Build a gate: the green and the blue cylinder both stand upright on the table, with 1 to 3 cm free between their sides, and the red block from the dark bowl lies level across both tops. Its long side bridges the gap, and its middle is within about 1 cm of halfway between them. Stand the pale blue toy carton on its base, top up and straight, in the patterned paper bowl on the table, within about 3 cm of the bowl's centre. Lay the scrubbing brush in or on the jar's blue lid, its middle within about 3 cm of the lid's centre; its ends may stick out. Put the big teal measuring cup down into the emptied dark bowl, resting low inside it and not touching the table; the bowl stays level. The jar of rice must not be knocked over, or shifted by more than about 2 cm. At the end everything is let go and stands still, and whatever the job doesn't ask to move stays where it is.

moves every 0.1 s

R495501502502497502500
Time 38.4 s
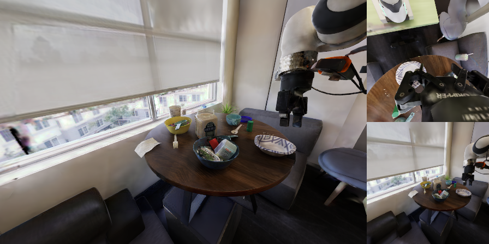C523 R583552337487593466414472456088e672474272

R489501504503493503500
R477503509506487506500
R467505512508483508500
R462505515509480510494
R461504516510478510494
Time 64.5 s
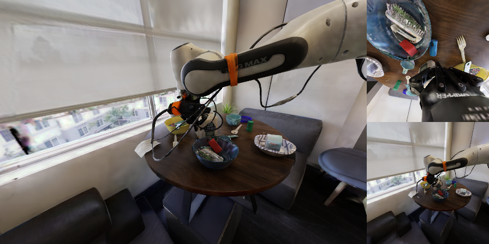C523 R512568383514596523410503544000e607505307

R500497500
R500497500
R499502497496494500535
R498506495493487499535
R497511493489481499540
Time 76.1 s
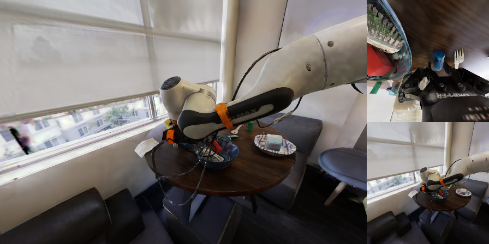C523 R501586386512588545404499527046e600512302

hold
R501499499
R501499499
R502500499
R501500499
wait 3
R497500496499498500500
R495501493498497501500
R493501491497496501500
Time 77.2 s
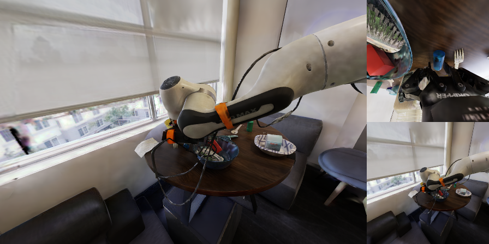C523 R501586386512588545404500527046e600512302

R491501489496495501500
R492501491496496501500
R493501493497496501500
R496501495497497501500
R497502497498498501500
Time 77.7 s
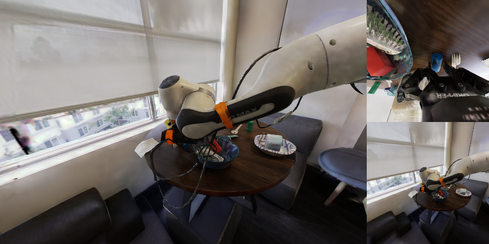C523 R500586384511589544403500524046e600512301

R497501497498498501460
R497501497498499501460
R498501498498499501460
R498500499499499501469
R499501500499499501471
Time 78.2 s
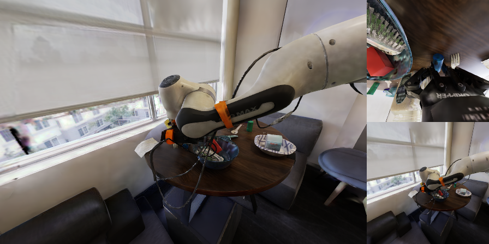C523 R499587383510590543403500523030e600512302

R499501499500500501471
R499501499500500501471
hold
hold
hold
hold
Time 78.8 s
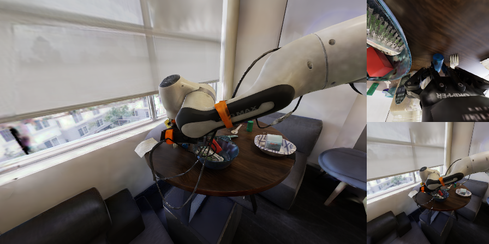C523 R499587383509590542403500523030e600512302

hold
R502500500
R502500500
R502500500
R502500500
R502500500
R502495500
R502491500
R502480500
R502469500
R502459500
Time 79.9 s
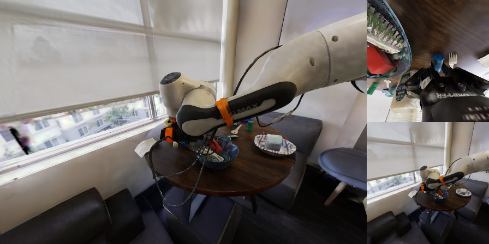C523 R498583383508590543403498523030e600511302

R503453499
R503463499
R502475499
R502487499499499497490
R501494499499499497490
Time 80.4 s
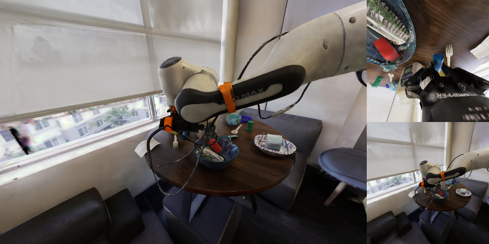C523 R499574383508590543403497523030e602508301

R501495499499499497490
R501495499
R499495500
R498496501
R497498501
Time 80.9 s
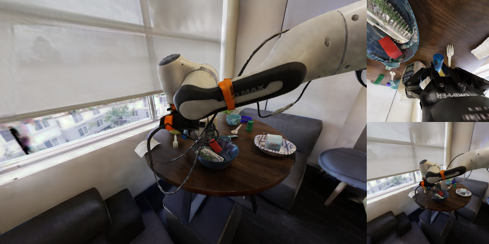C523 R500573382509590542403500523029e602509301

R497501502
R498502502
R499502502
hold
hold
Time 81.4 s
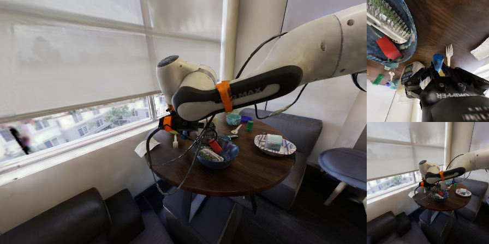C523 R499573383510590542403500522029e601510302

R501498500
hold
hold
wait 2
R507490493498502502490
R513480487495504505490
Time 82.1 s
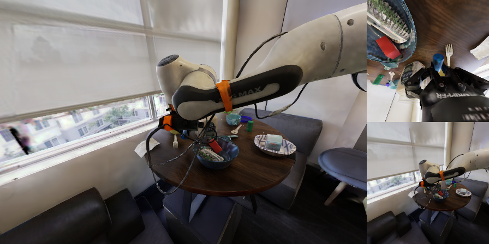C523 R499573383509590542403500523029e601510302

R527464478491507509490
R541452471487510512490
R552455471485511514490
R558463474484512514490
R550479478487510512490
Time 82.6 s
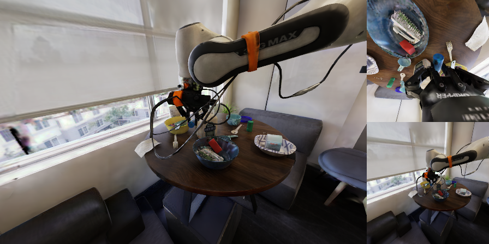C523 R510556378500596527406490534029e614495300

R548490481488510513490
R547496482487510514490
R540500484489509512490
R544499487489509512490
R546497488489509513490
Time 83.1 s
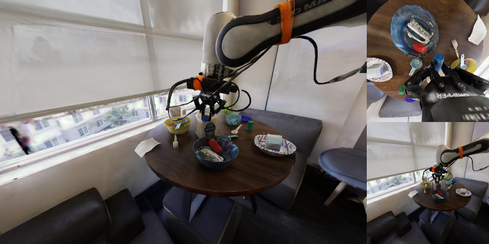C523 R524553376489599513413484546029e630484297

R545498489490509513490
R550498493490508513490
R552499496490508513490
R553500498489508513490
R554502501488509514490
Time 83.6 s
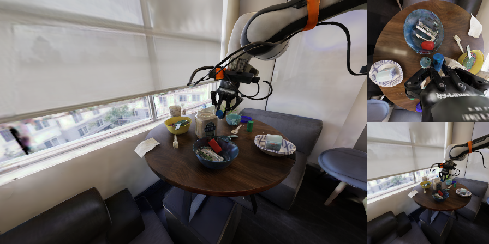C523 R540550377476597500421480558029e644478295

R553503503488510515490
R544505502490509513490
R543506504490510513490
R542507505489510513490
R536507504491509511490
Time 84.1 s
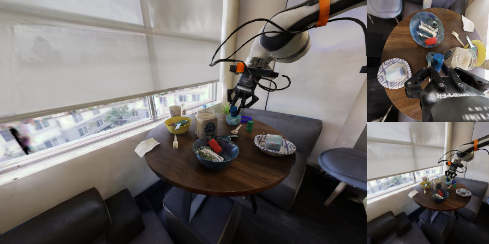C523 R556550382459591489431478569029e654476293

R539508508490509511490
R541508508489510512490
R539508507489509511490
R542509508487509511490
R543509508487509511490
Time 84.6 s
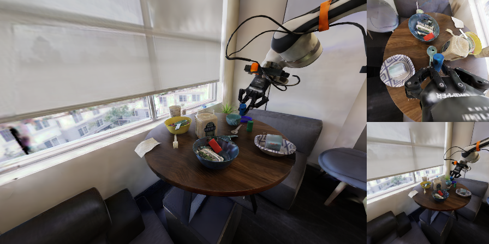C523 R569551389444582483443477579029e658475294

R540509507487508510490
R541511510486509511490
R541513513485510512490
R534515512487508510490
R534518515486509510490
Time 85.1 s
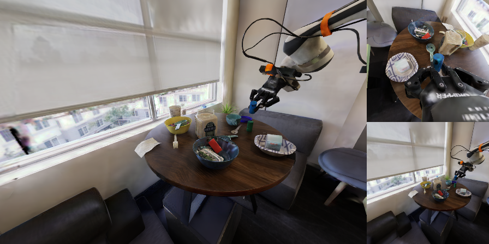C523 R583551395431569479454481587029e661476296

R534520516484510511490
R525519512487508508490
R526523517488507507490
R525526521488506506490
R528528526487506506490
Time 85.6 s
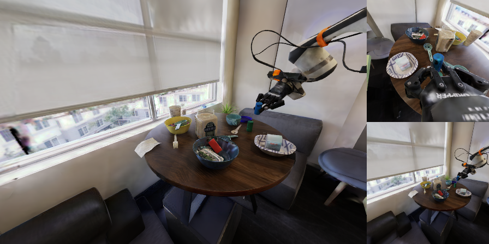C523 R594555402419555478466488593029e658478304

R523527522490505504490
R521533524489506505490
R517537524487506506490
R515536522487506506490
R512544518489504504490
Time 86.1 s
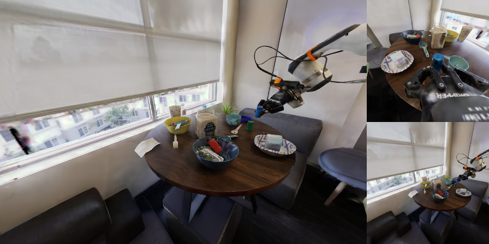C523 R600564410413544479474495596029e653484316

R508546512492503501490
R503540506494501499490
R500535502495500499490
R499530499496500499490
R501526498496501499490
